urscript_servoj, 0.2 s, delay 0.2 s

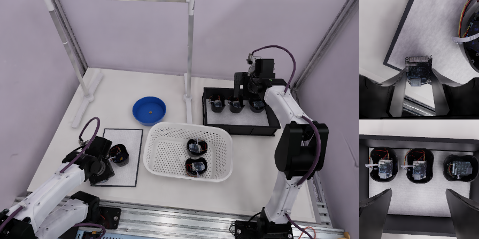R joints 6 114 97 -28 -1 0, 526 -243 165, 71 8 -70, 12 -99 0, 78. L joints -12 51 24 -47 -17 -41, 144 302 32, 31 21 -92, 54 -84 -1, 35. Camera -128 1 874, 56 3 -83, 9 -100 3
servoj([0.1111, 1.9916, 1.7013, -0.4827, -0.0146, 0.0044]) # right
rq_move(26) # right
servoj([-0.2068, 0.8987, 0.4207, -0.8173, -0.2990, -0.7212]) # left
rq_move(152) # left

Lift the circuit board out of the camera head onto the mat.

rq_move(29) # right
servoj([-0.2066, 0.8879, 0.4013, -0.8030, -0.2890, -0.7174]) # left
rq_move(187) # left
